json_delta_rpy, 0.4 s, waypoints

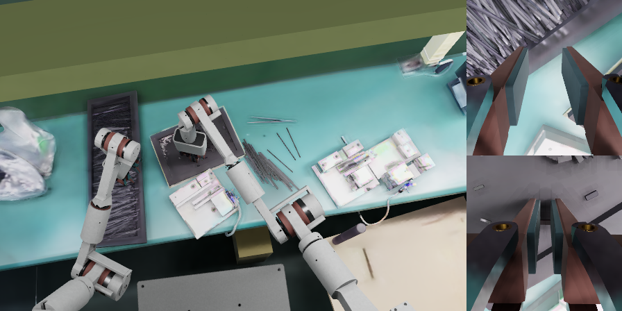R 553 -1 16, 0 0 -100, -33 -94 0, 8. L 505 180 68, 0 -1 -100, 82 -57 0, 25. Camera 136 -65 1342, 30 -4 -95, -11 -99 1

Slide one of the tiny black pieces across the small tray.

{"right": {"position": {"x": -0.1, "y": -0.1, "z": 0.0}, "rotation": {"roll": -0.3, "pitch": 0.0, "yaw": 0.0}, "grip": 0.21}, "left": {"position": {"x": 0.3, "y": -0.2, "z": -0.1}, "rotation": {"roll": 0.1, "pitch": 0.1, "yaw": -0.3}, "grip": 0.31}}
